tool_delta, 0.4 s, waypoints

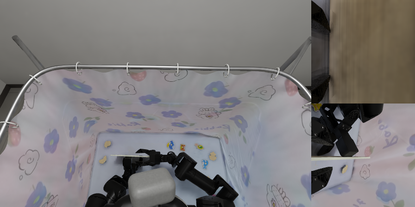R -129 1132 230, -88 46 13, 3 -23 97, 47. L -169 1336 279, 7 66 75, 100 -5 -5, 88. Camera 1343, 0 87 49, 100 0 0

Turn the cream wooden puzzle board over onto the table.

R503500506500500500454 L489501473500500500499
